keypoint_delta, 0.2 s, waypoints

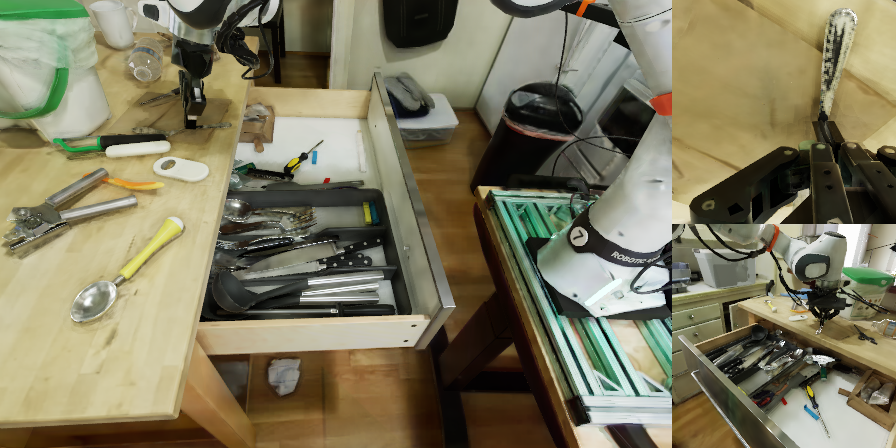R -278 403 610, -27 95 -13, 45 1 -89, 5. Camera 425, 4 76 65, 100 -6 0

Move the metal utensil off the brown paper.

R507497497505501495500500504
